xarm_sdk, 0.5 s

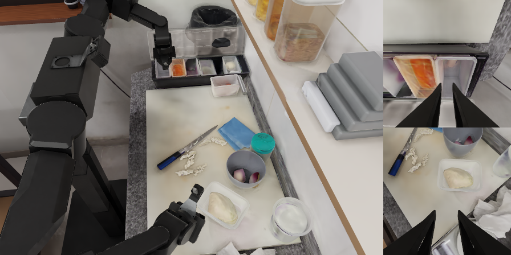R 304 -329 167, 36 46 -81, 78 -62 -1, 38. L 264 450 125, 1 17 -99, -100 1 -1, 19. Camera 266 -625 922, 7 64 -77, 99 -12 0
right.set_servo_cartesian([304.0, -329.3, 166.6, -179.3, -35.6, 51.2])
right.set_gripper_position(327)
left.set_servo_cartesian([264.1, 449.6, 124.6, -179.2, 9.7, -90.3])
left.set_gripper_position(162)

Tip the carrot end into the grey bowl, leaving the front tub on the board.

right.set_servo_cartesian([303.9, -329.4, 166.6, -179.4, -35.6, 51.2])
right.set_gripper_position(323)
left.set_servo_cartesian([251.1, 450.8, 124.7, -179.7, 9.9, -90.6])
left.set_gripper_position(173)
